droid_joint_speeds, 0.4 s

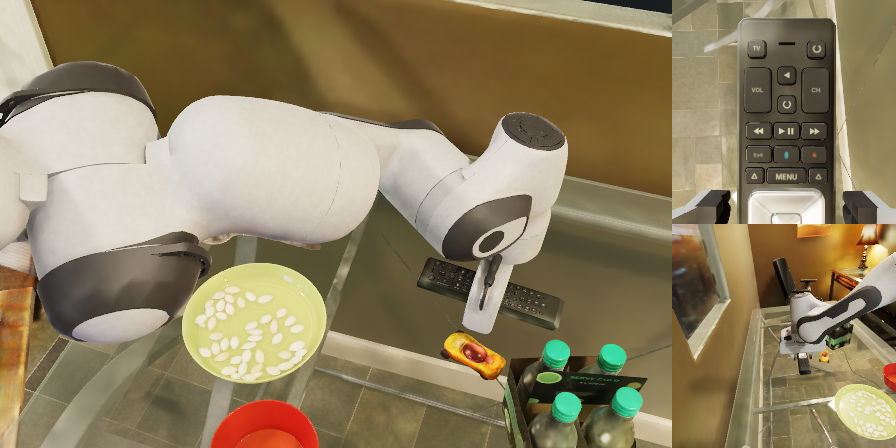R joints -4 67 22 -66 -26 128 -80, 740 133 18, 0 0 -100, 56 83 0, 63. Camera 423 -406 801, 13 66 -74, 98 -19 0

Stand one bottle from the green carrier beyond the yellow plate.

[-0.04, -0.17, 0.02, -0.13, 0.03, -0.05, 0.05, 0.18]
